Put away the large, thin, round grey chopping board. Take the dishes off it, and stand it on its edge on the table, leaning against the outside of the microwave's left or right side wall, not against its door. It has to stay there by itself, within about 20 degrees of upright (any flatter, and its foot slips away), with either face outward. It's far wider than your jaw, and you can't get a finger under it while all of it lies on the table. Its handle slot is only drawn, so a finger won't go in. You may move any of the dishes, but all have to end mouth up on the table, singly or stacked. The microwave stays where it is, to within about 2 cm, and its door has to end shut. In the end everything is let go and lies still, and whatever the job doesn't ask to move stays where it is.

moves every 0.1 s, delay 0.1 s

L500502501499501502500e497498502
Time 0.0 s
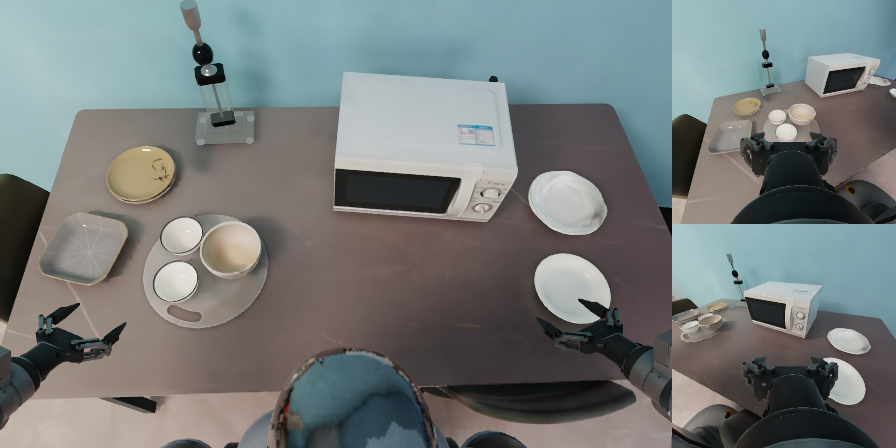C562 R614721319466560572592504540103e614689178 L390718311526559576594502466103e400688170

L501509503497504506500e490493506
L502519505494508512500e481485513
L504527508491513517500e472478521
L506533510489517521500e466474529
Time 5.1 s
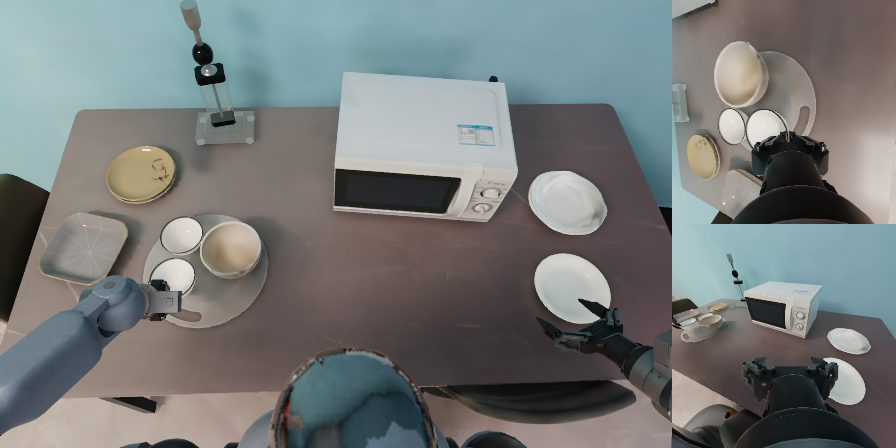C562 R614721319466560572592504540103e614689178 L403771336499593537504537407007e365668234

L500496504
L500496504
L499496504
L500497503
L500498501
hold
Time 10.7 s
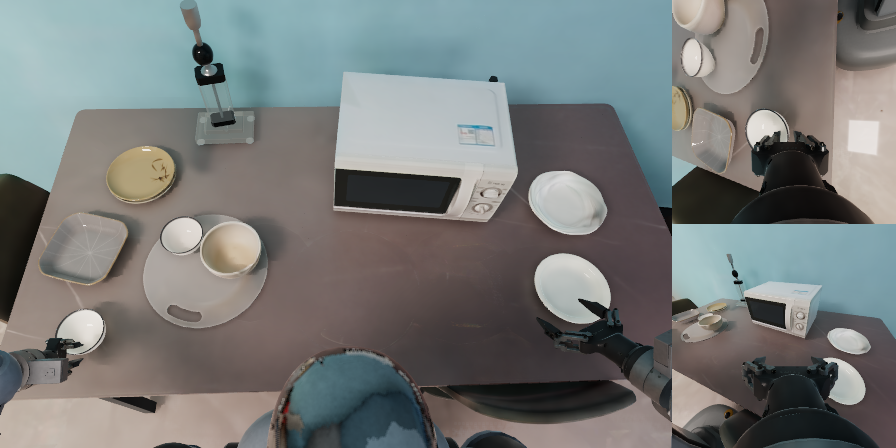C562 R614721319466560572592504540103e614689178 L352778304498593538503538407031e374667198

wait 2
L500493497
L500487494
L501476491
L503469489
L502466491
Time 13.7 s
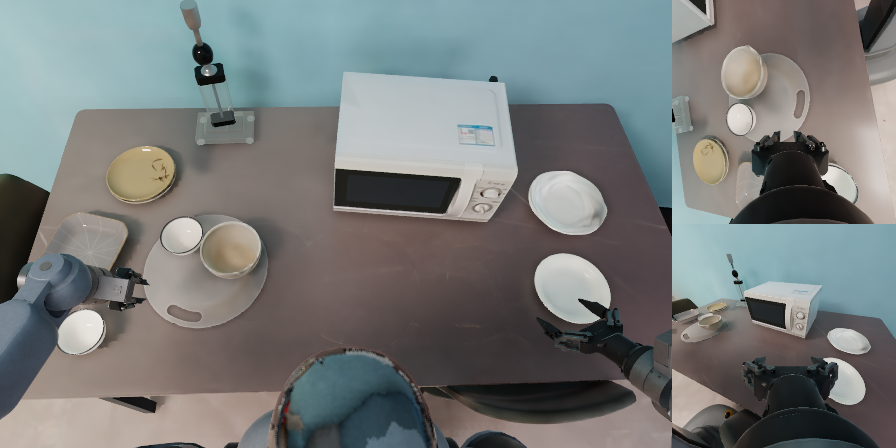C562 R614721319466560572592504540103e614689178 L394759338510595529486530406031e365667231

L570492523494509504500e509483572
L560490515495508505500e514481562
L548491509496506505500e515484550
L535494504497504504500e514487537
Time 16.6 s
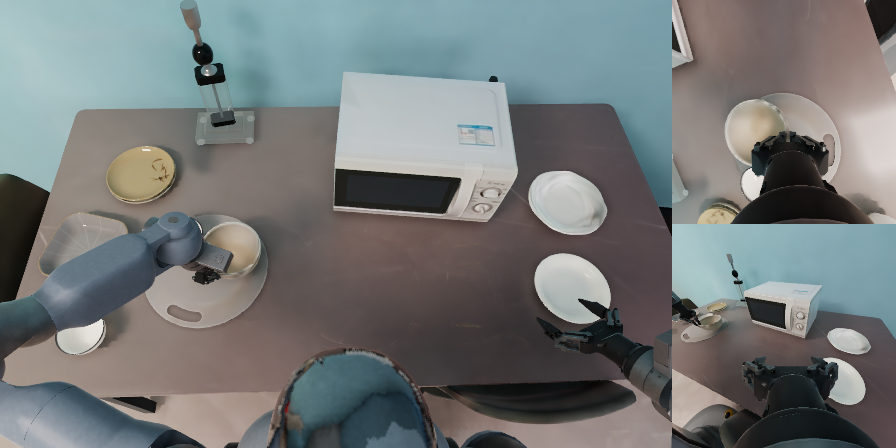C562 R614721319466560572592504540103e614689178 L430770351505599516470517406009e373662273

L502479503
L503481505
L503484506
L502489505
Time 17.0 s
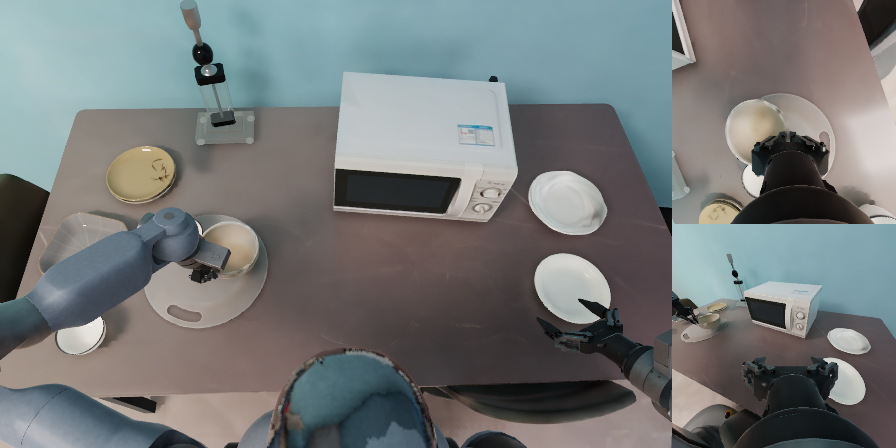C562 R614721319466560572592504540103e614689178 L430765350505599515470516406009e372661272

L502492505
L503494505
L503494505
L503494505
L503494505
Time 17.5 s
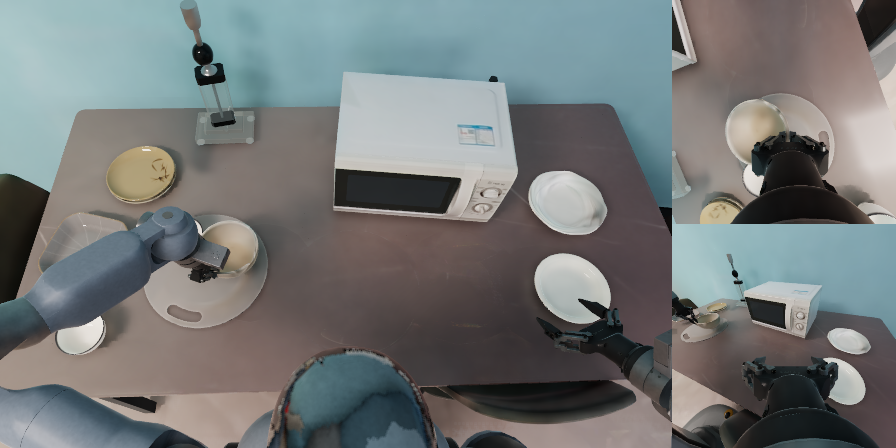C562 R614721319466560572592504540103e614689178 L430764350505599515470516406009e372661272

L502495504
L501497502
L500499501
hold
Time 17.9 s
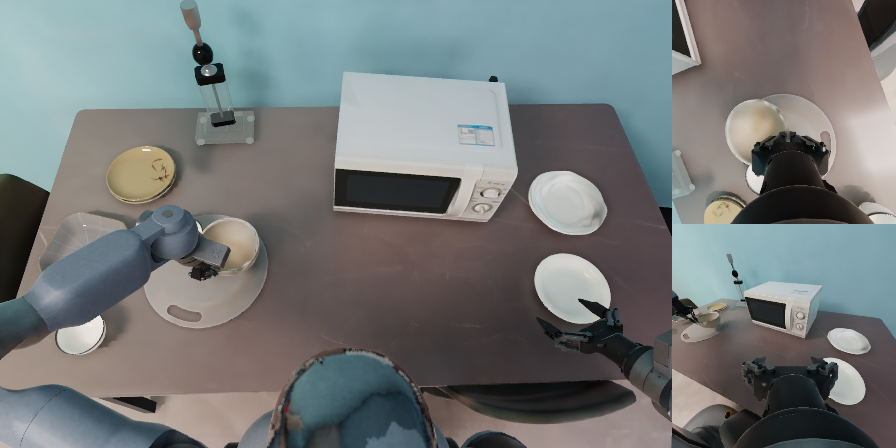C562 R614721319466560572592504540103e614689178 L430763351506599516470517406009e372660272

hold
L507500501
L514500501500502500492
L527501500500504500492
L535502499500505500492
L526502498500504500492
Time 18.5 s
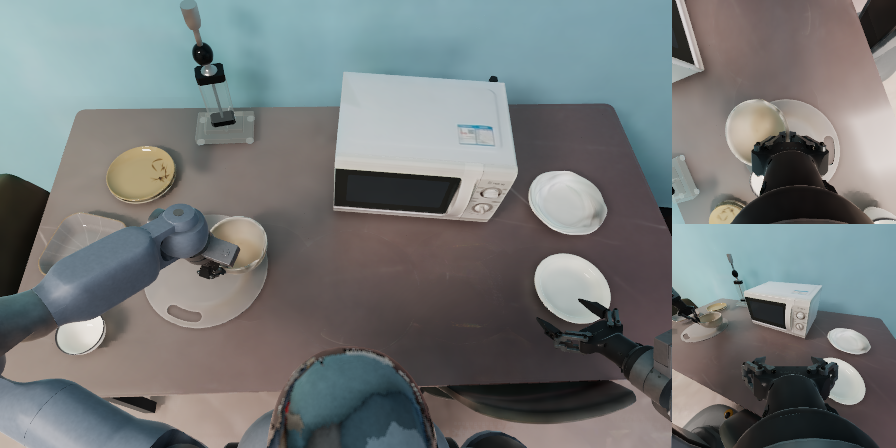C562 R614721319466560572592504540103e614689178 L437763352506598517467518407009e374660276

L525502498500503500492
L529503499499503500492
L540503499499506500492
L524502500500504500492
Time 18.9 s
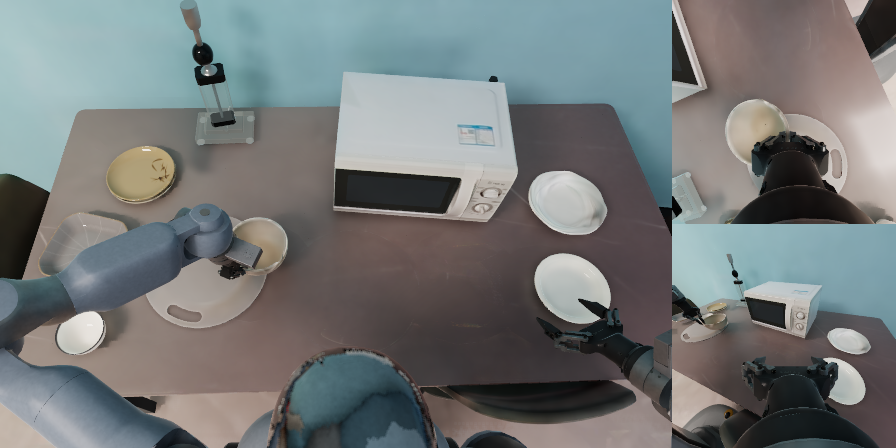C562 R614721319466560572592504540103e614689178 L449763352507598516462517409009e379660284

L522502500500503500492
L528503500500503500492
L539502499500505500492
L523502499
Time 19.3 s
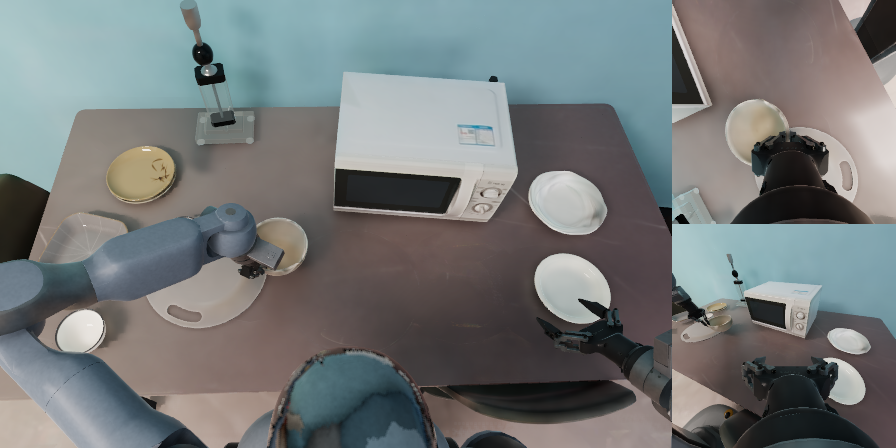C562 R614721319466560572592504540103e614689178 L461763353508598516458518411009e384660292

L522503500500503500492
L528503501500503500492
L539502500500505500492e527496524
L524502501500503500492e519495516
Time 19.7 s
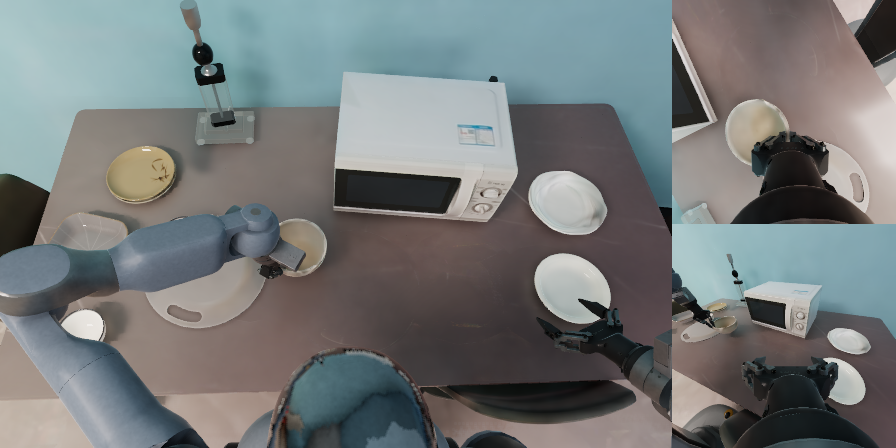C562 R614721319466560572592504540103e614689178 L473764353509598515453518413009e391660299

L520502502500503501492
L525503502499503501492
L537503499499505500492
L522502499
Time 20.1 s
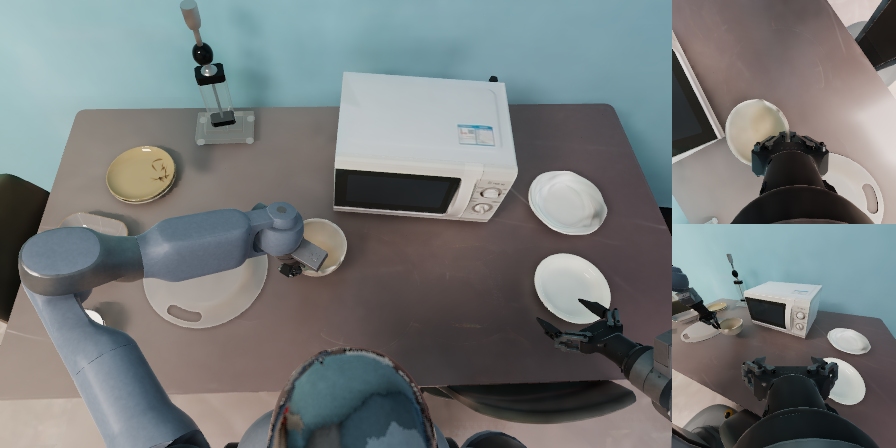C562 R614721319466560572592504540103e614689178 L484764354509598515449518416009e400659306

L521502501500502500492
L528503502500503501492
L539502500500505500492e534496518
L523502500e522494510
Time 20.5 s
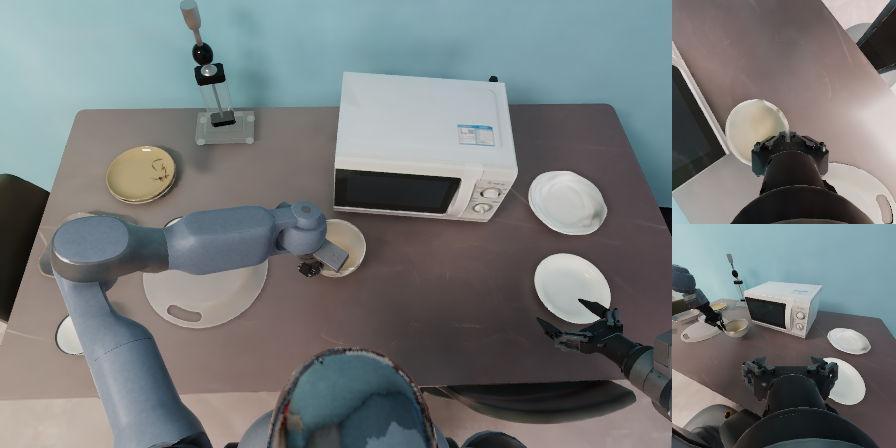C562 R614721319466560572592504540103e614689178 L496765354510598514445517419009e408659312

L516502503501502501492
L518503503500502501492
L524503500500503500492
L513502500
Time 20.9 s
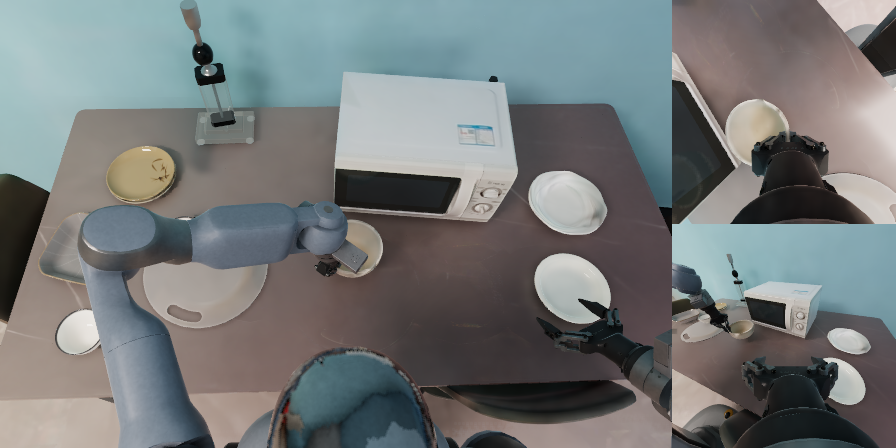C562 R614721319466560572592504540103e614689178 L505765354511598514442518421009e417658316

L509504500499501500492e512497504
L510506501499502501492e514497505
L508506502
L503508502
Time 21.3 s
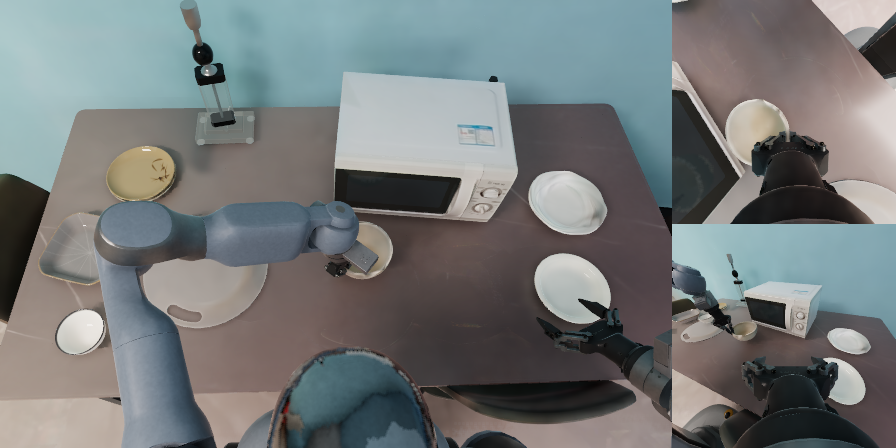C562 R614721319466560572592504540103e614689178 L510766354511598513440517422009e422658318

L500510500
L500510499
L499508500
L498507501
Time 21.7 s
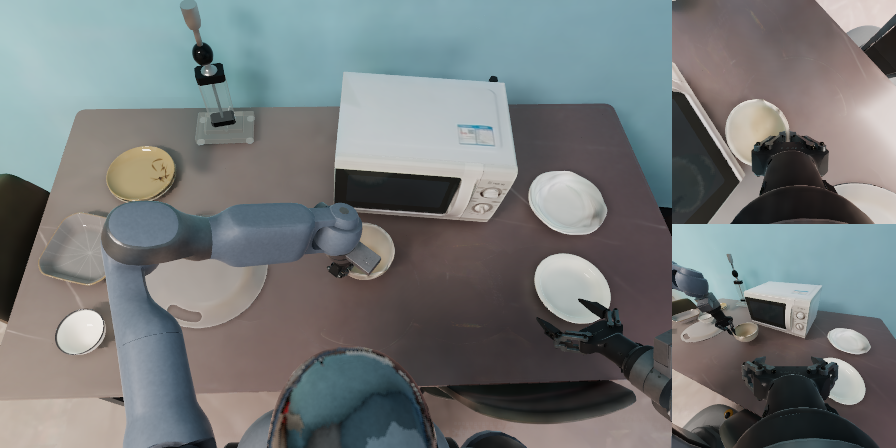C562 R614721319466560572592504540103e614689178 L511768355511599513440517422009e423659319

L498508500e503496501
L498508500e504496501
L498507500
L498505502
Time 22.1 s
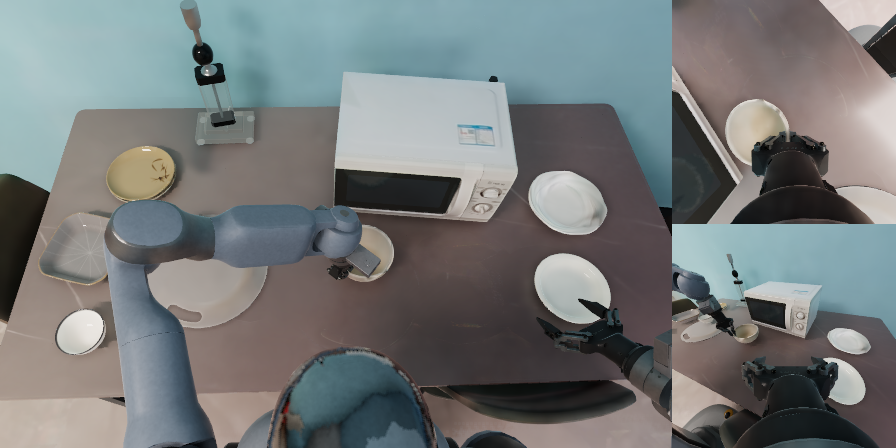C562 R614721319466560572592504540103e614689178 L511770354511599513440517422009e424659319

L498504501
L498504500
L498504500
L498504499
L498503499
L499502499
L499502499
L499502499
hold
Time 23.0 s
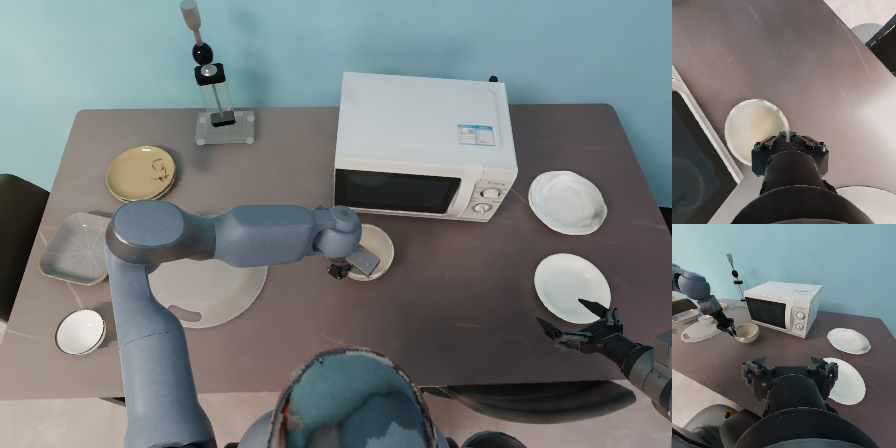C562 R614721319466560572592504540103e614689178 L511771355511598514440517422009e425659319

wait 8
L499501499500500500523
L499501499500500500524
L499501499500500500520
L499500499500500500506
hold
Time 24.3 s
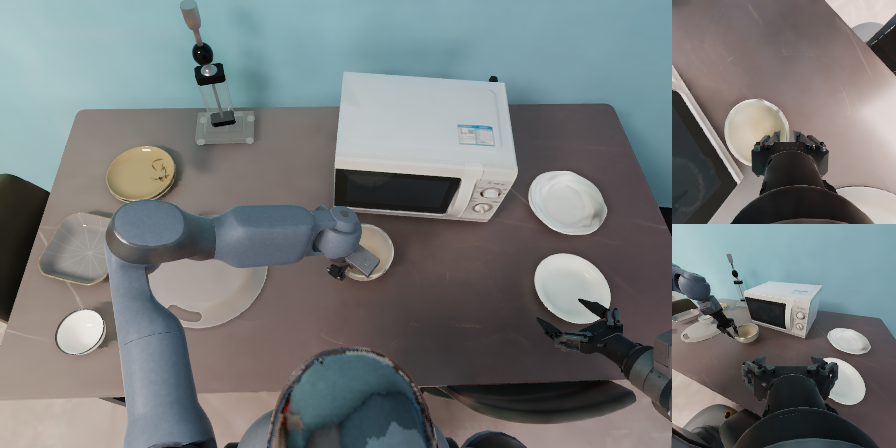C562 R614721319466560572592504540103e614689178 L511771355511598514439518422031e424659319

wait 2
L500494499
L499489499
L498479498
L498472497
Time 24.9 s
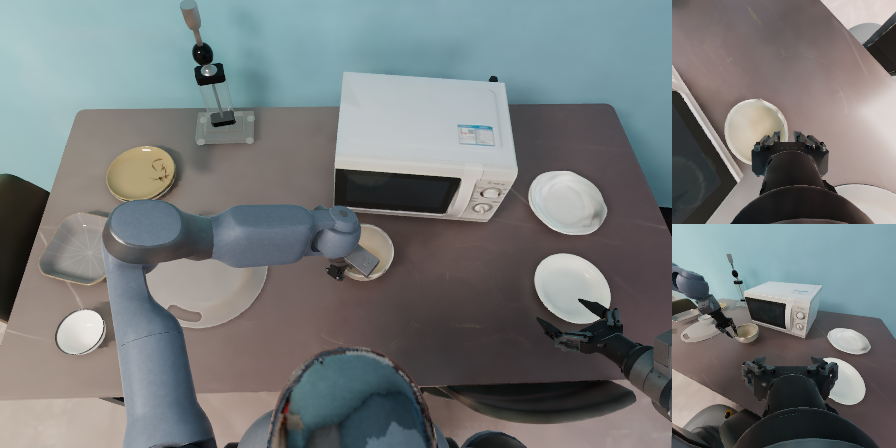C562 R614721319466560572592504540103e614689178 L510769354510599514439517422031e424657319

L500473498
L500477498
L500484498e499483497
L500488499e501484497
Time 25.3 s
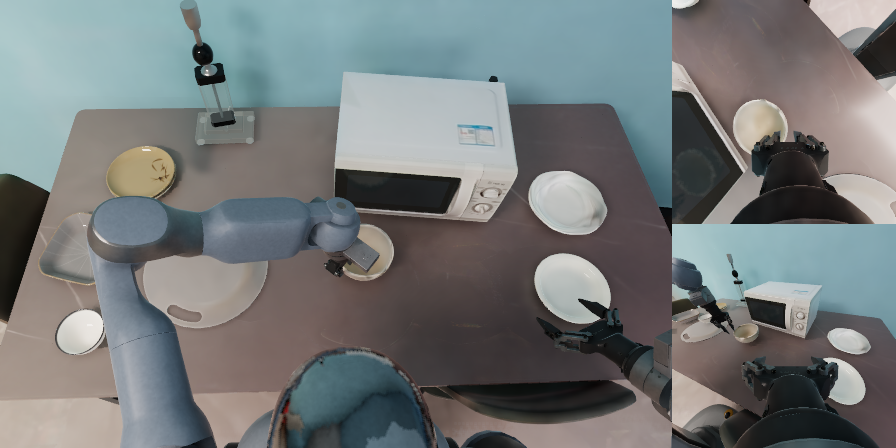C562 R614721319466560572592504540103e614689178 L510760353511599514440517422031e421652317

L500495500
L501498499
hold
hold
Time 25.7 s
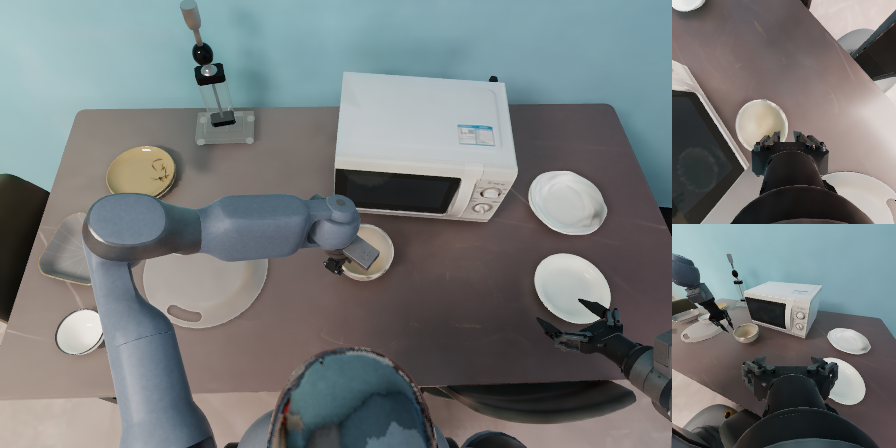C562 R614721319466560572592504540103e614689178 L509758353511598514440517422031e421648316

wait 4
L490500506501499500500e494497497
L463500523503494501500e480490490
L424499543506488503500e462482480
L389496553508482504500e448477467
L366493548509479503500e438476455
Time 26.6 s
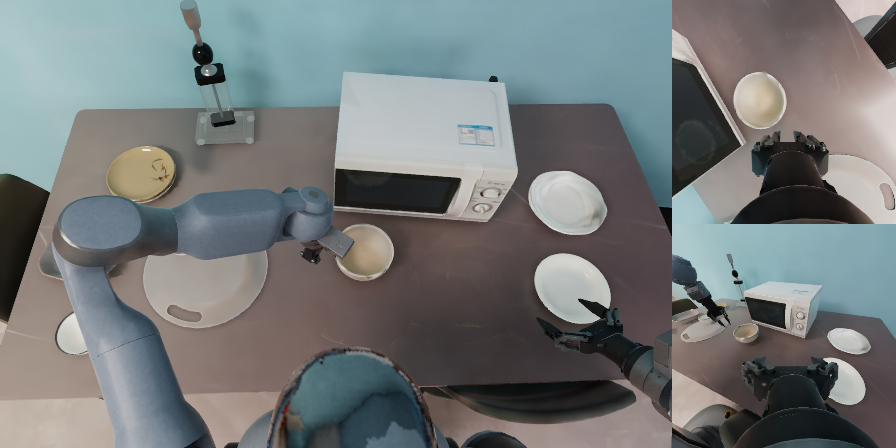C562 R614721319466560572592504540103e614689178 L489757364506598521448521417031e411644310

L355493534509477501500e435480444
L357497515507476498500e437487437
L371503496506476495500e444496435
L392509483505478494500e452505437
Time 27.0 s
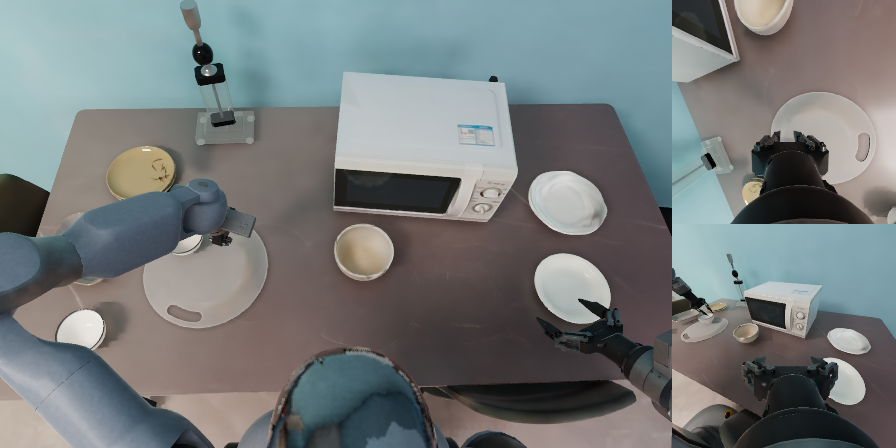C562 R614721319466560572592504540103e614689178 L431755374498594533477531408031e388637287

L419515475504482493500e463511445
L447515477503487493500e474512458
L472510484501493495500e485509474
L491503495500497498500e494504490
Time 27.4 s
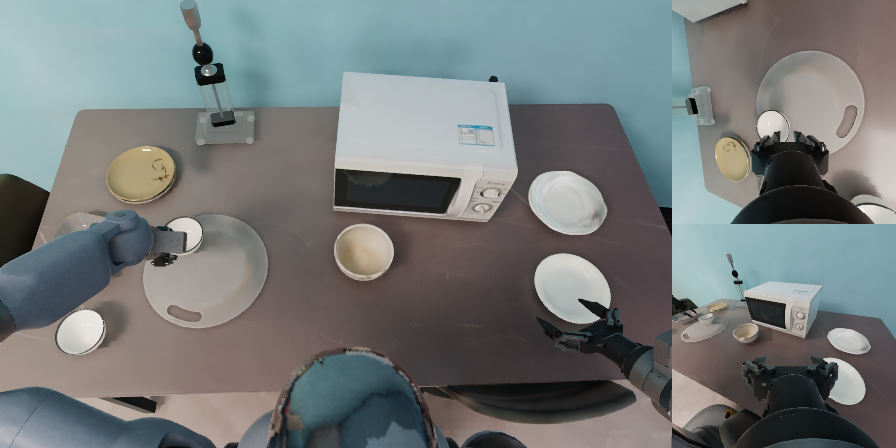C562 R614721319466560572592504540103e614689178 L402761364498593537502537407031e374640267

hold
hold
hold
hold
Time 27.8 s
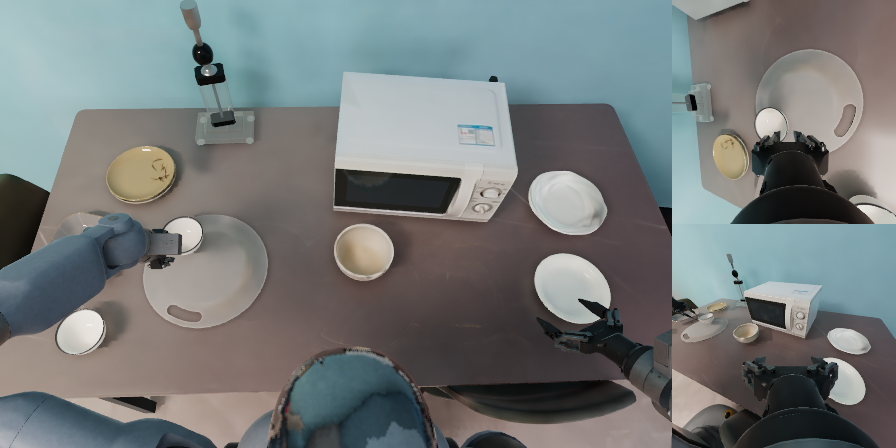C562 R614721319466560572592504540103e614689178 L401761364499593537503537407031e373641265

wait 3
L500506502
L501511505
L502517507
L502520509
L501520508
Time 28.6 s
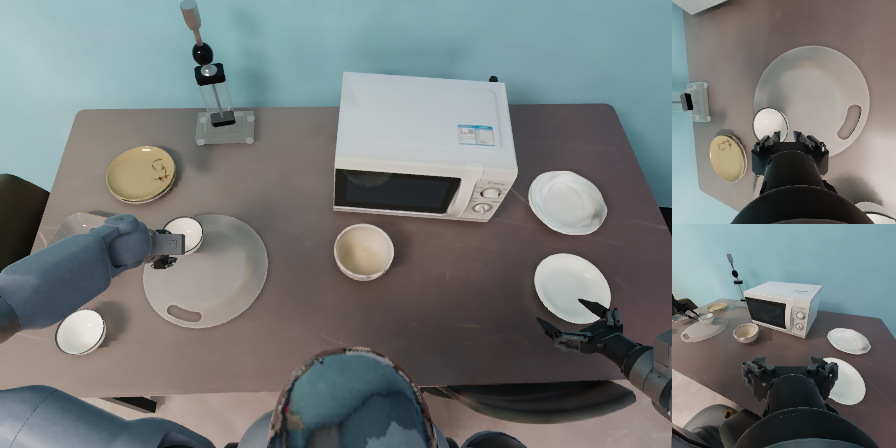C562 R614721319466560572592504540103e614689178 L401766366498593537504537407031e375643269

L500518507
L500516508
L500517508
L500514507
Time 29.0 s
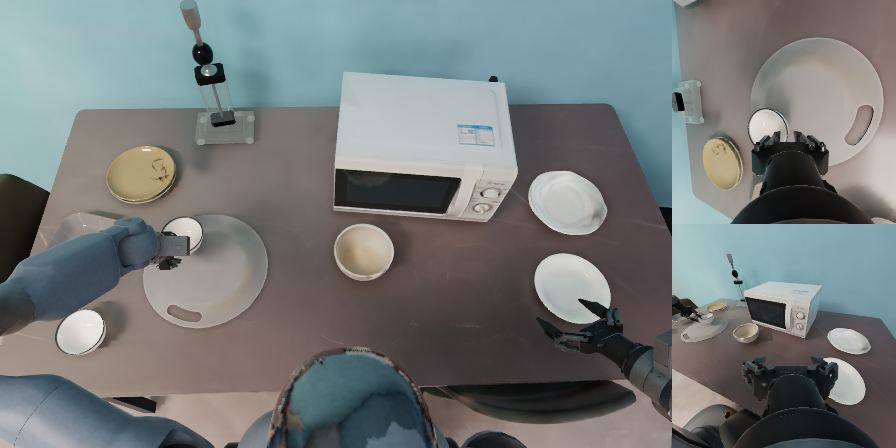C562 R614721319466560572592504540103e614689178 L401774368498593537504537407031e377645275

L500511505
L500505503501501500470
L501501502501501500470
L501500501500500499479
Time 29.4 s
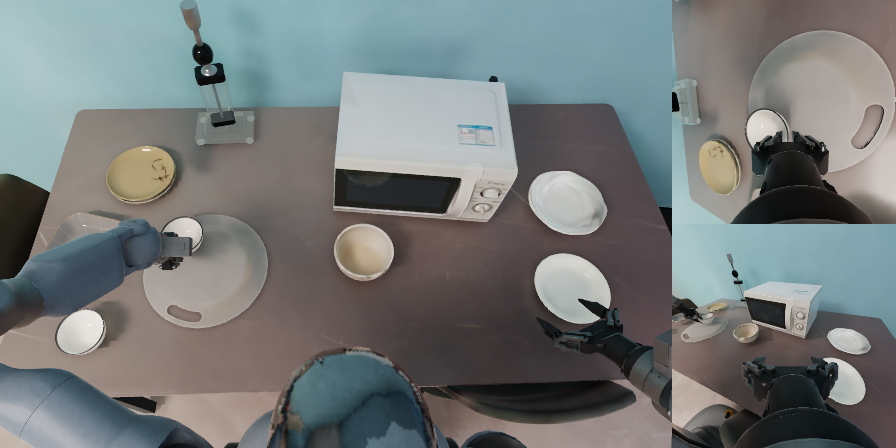C562 R614721319466560572592504540103e614689178 L401777370498593537503537407014e378647278

L501500500500500499495
L501500499500500500495
L501501499500500500495
L501496499
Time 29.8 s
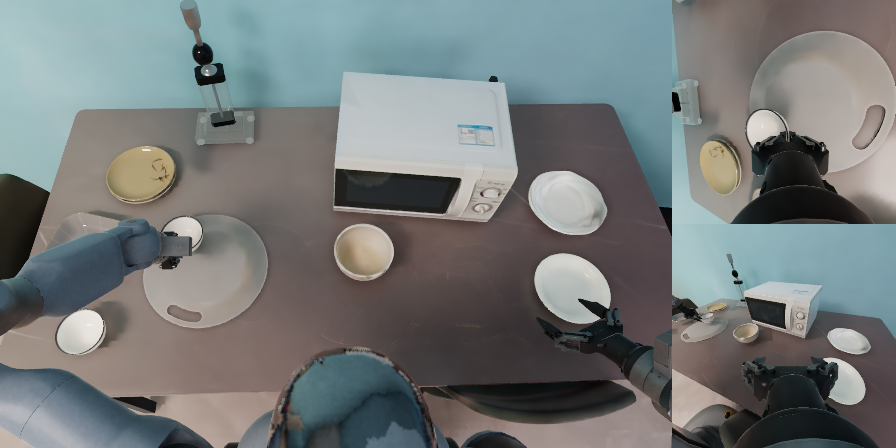C562 R614721319466560572592504540103e614689178 L401777370498593538504538407007e378647278

L500491499
L500485500
L500480503
L500483504
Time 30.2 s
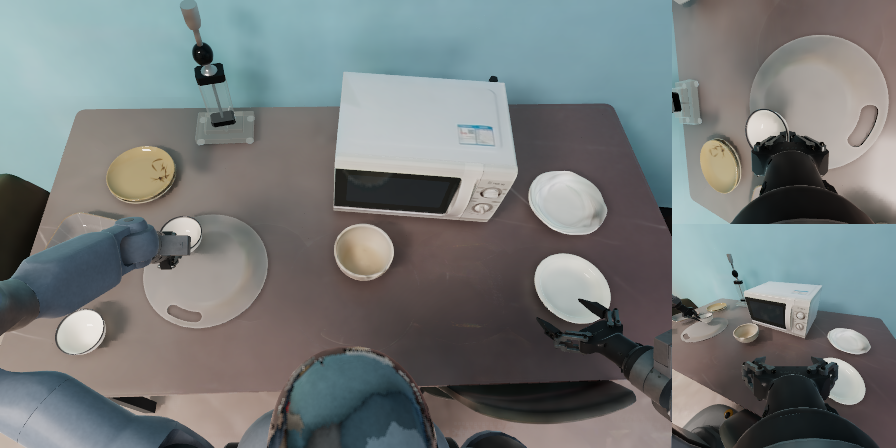C562 R614721319466560572592504540103e614689178 L401774369499593537504537407007e377646276

L500487503
L499493502
L500496502
L500497502
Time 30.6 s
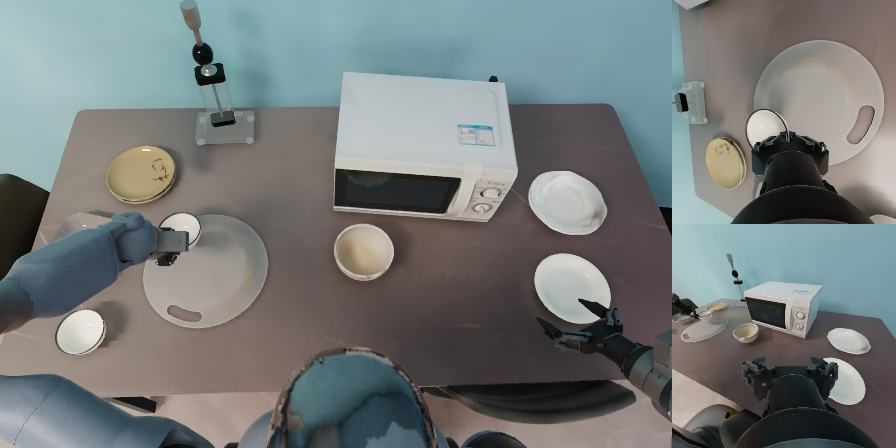C562 R614721319466560572592504540103e614689178 L401770369499593537504537407007e377644275

L499497502
L499497503
L499498503
L500498502
L500498502
L500498502
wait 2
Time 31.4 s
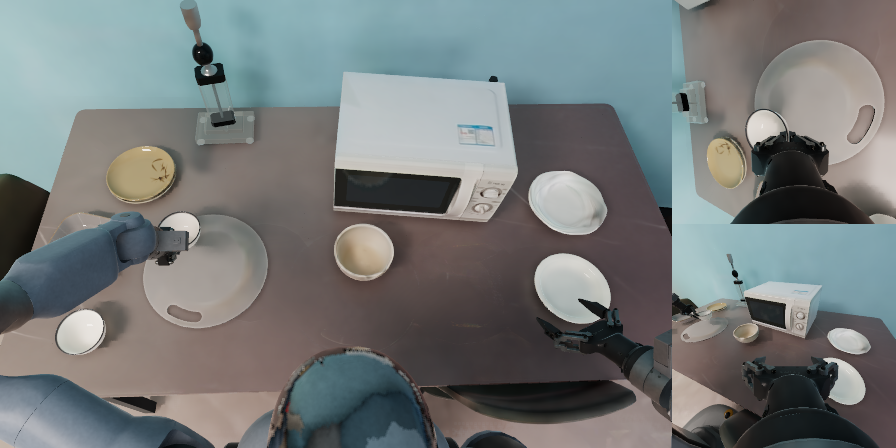C562 R614721319466560572592504540103e614689178 L401770370499593537504537407007e377644275

L501500508
L502500514
L504501526
L505502533
L502501524
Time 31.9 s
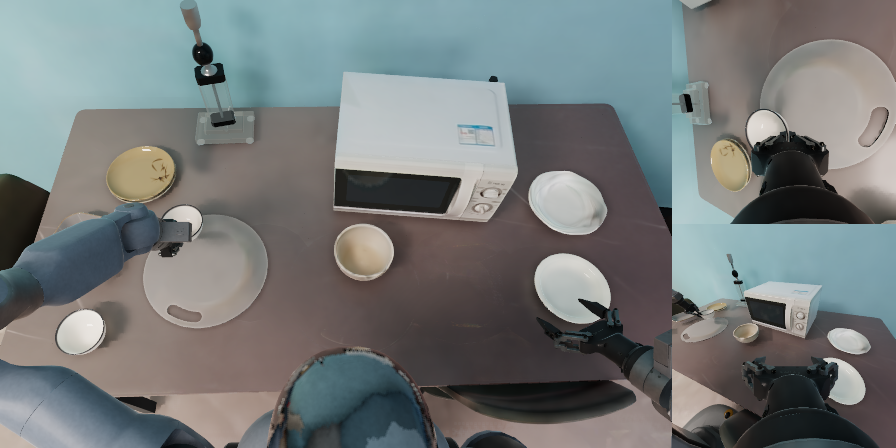C562 R614721319466560572592504540103e614689178 L402770377499593537504537407007e380644280

L501501524
L502504528
L506502537
L501501524
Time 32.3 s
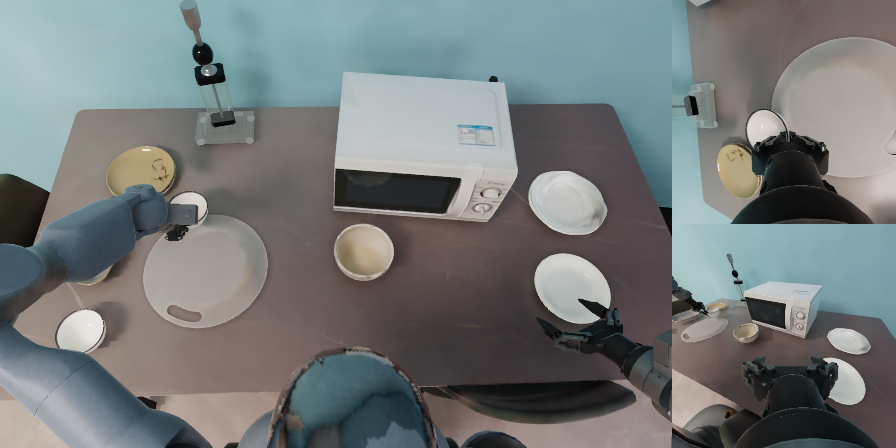C562 R614721319466560572592504540103e614689178 L403770388499593537503537407007e386646290

L500502523
L502504528
L506502538
L501500525
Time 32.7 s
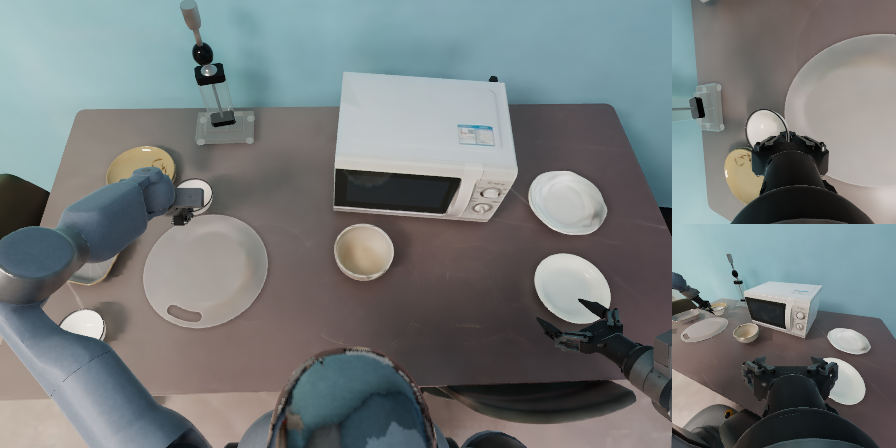C562 R614721319466560572592504540103e614689178 L405771399499593537503537407007e392649298

L499501524
L501503529
L506502538
L502500536
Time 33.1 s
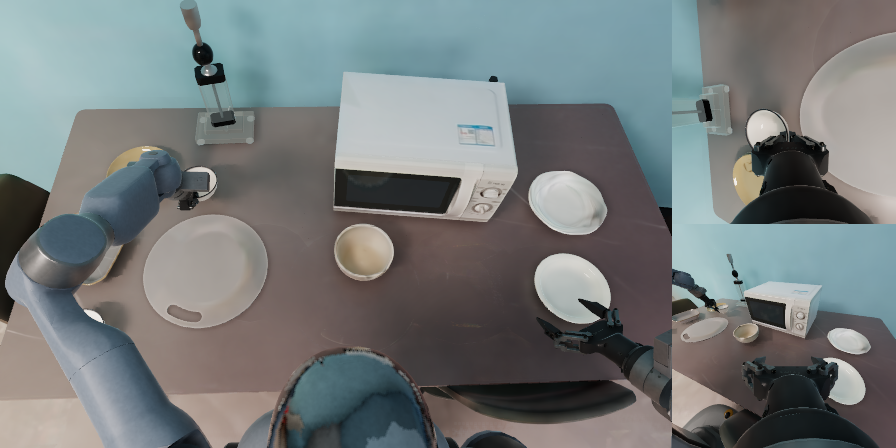C562 R614721319466560572592504540103e614689178 L407772411499593537503537407007e400654306

L498501531
L498501525
L499503520
L498504515
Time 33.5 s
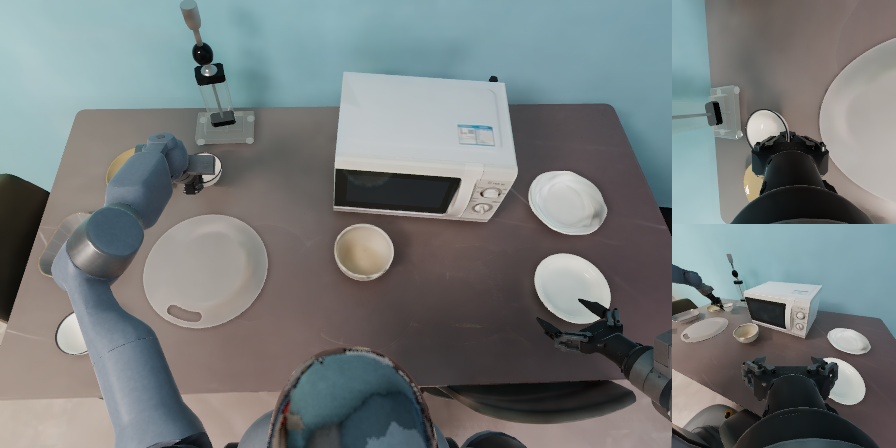C562 R614721319466560572592504540103e614689178 L407772422499593537503537407007e409662313

L498504509
L498506505
L499508502
L500509500
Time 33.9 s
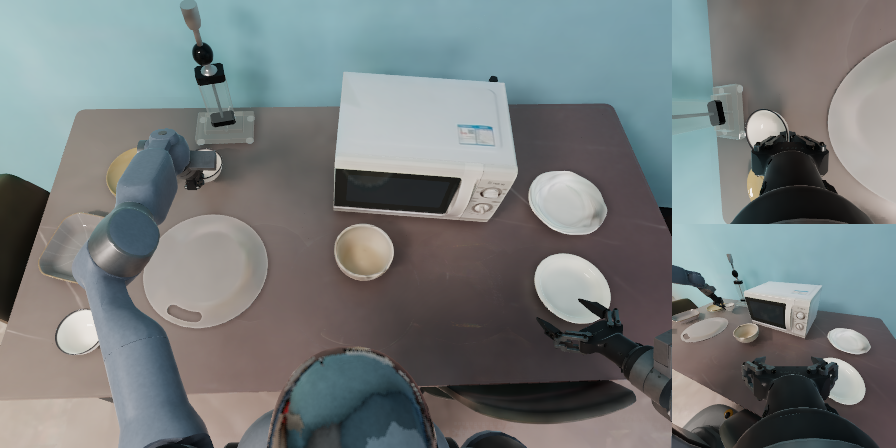C562 R614721319466560572592504540103e614689178 L407774426498593538504538407007e413666315

L500506500
L500504501
L501505500
L500506499
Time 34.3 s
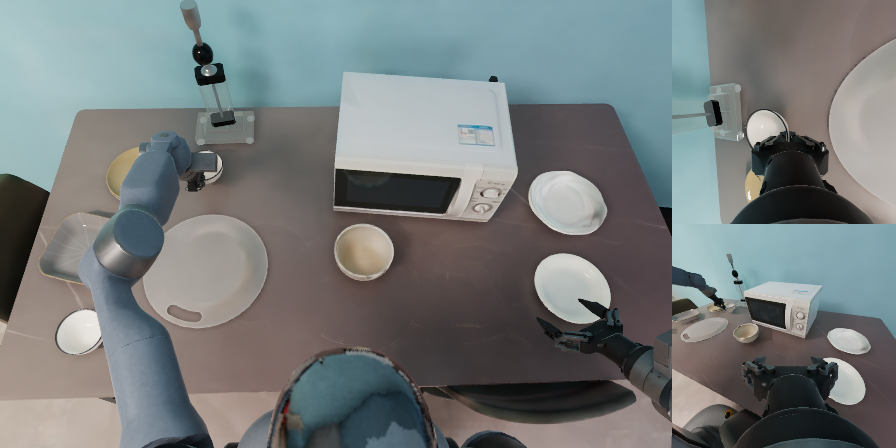C562 R614721319466560572592504540103e614689178 L407776426498593538504538407007e414668316

L500507499
L500504500
L501502500
L501502499
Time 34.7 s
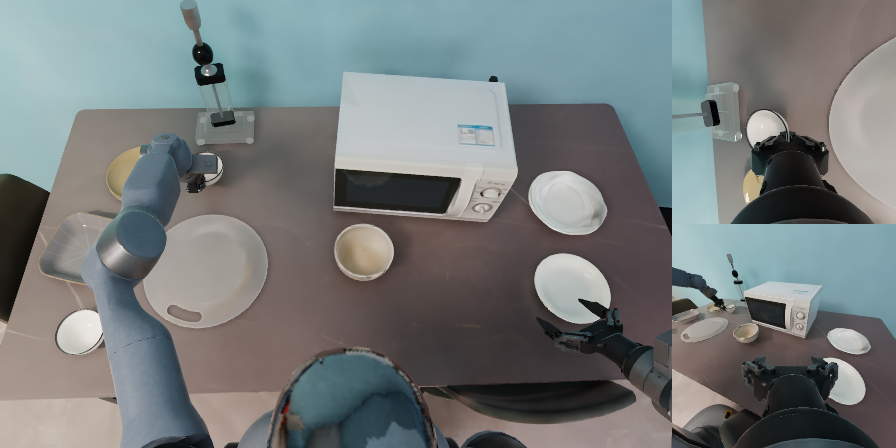C562 R614721319466560572592504540103e614689178 L407778426498593538504538407007e414670316

L501502499
L501502499
L501502499
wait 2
L500501499500500500526
L500501499500500500526
L500501499500500500521
L499501499500500500506
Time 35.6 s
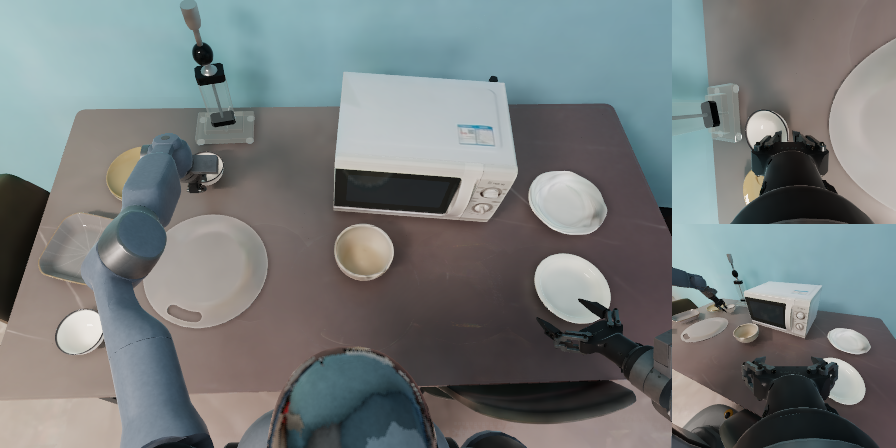C562 R614721319466560572592504540103e614689178 L407778426499593538504538408028e414670316

L499500500
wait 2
L500494497
L500488495
L499478492
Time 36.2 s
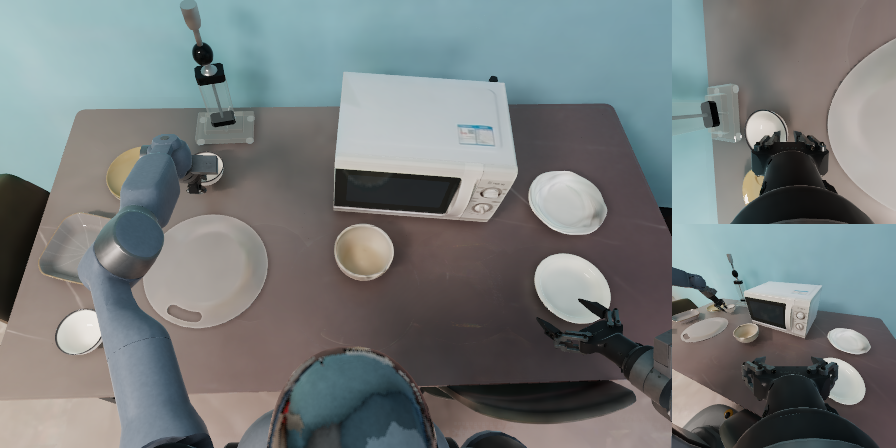C562 R614721319466560572592504540103e614689178 L407777425499593538504538408031e413668315

L500473489
L502476489499501500500
L504483490
L506492488497503501500
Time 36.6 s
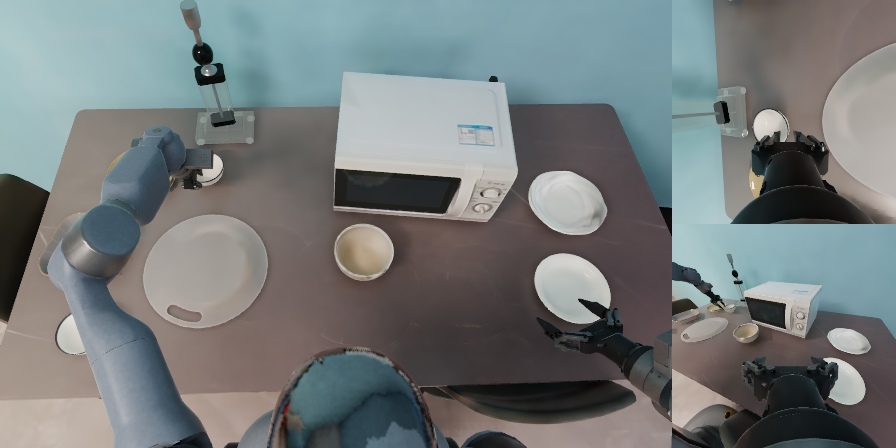C562 R614721319466560572592504540103e614689178 L408767422499593538504538408031e408658312

L508496487496505501500
L511500487495506501500
L513501487495506501500
L513507488495505501500
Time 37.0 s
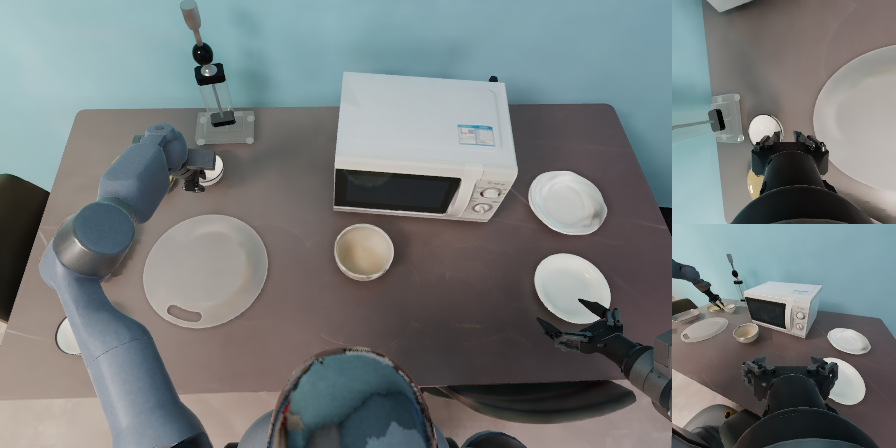C562 R614721319466560572592504540103e614689178 L411766417501595533498533406031e408655311

L512511488495505501500
L507510492497503501500
L503510494498502501500
L503510495498502500500
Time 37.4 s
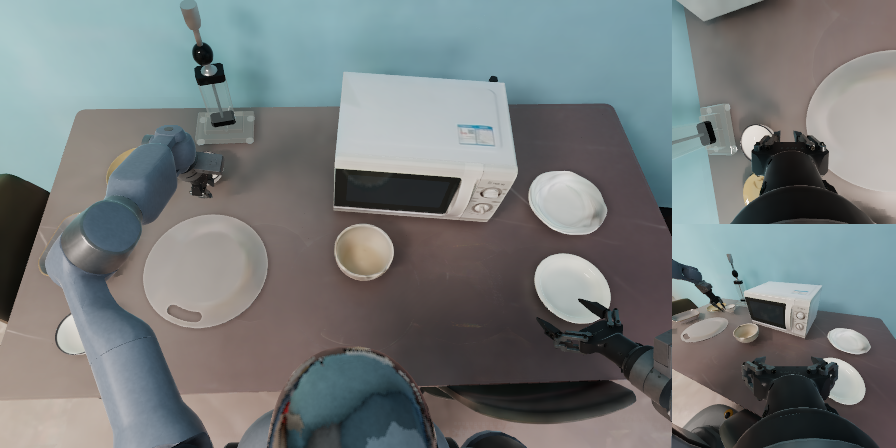C562 R614721319466560572592504540103e614689178 L416769414502596528492528404031e409656312

L504512494
L502509496499501501500
L502507497499502501500
L502507497
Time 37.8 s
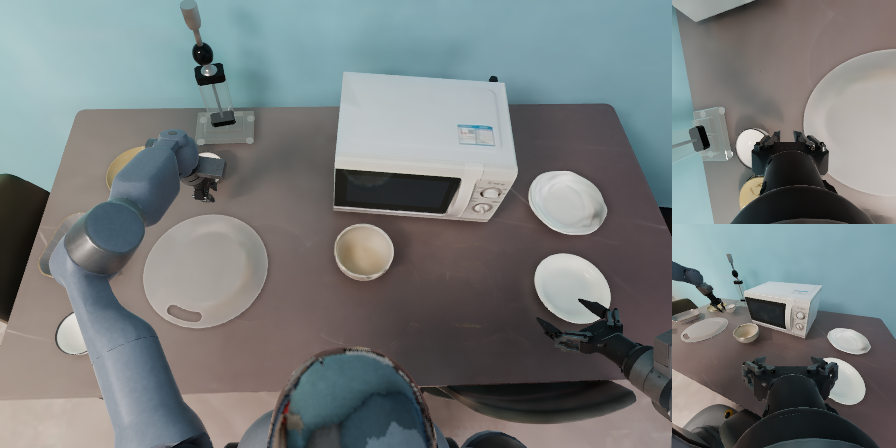C562 R614721319466560572592504540103e614689178 L418772413503596526490526404031e410657313

L501506497
L500505498499501501500
L501506497
L501506497
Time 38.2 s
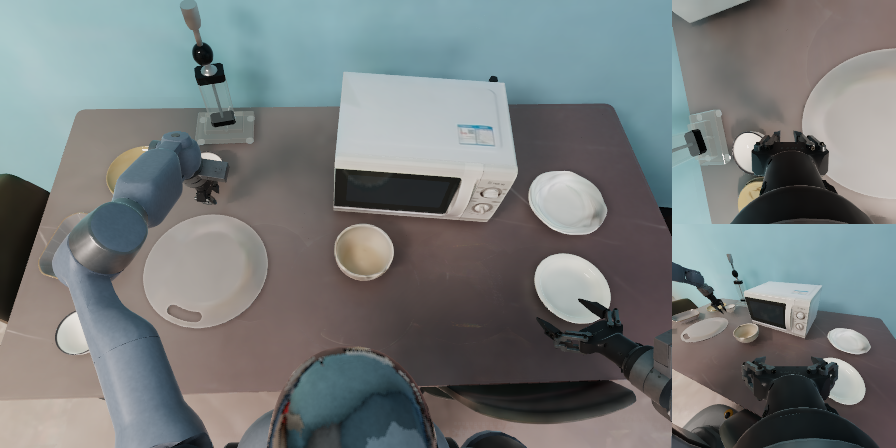C562 R614721319466560572592504540103e614689178 L419774412503597525489526404031e410658313

L499504498
L499503498
L498502499
L498502499
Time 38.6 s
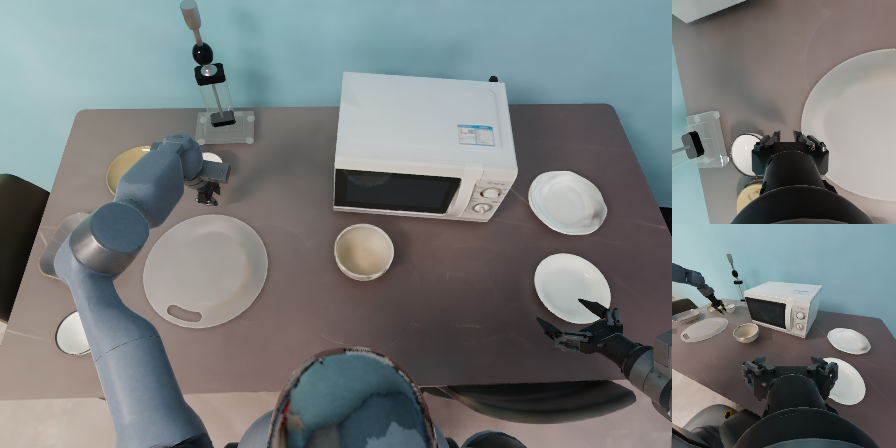C562 R614721319466560572592504540103e614689178 L419775411503597525488525404031e411658313

L498502499
L498502499
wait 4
L500505500
L500510500
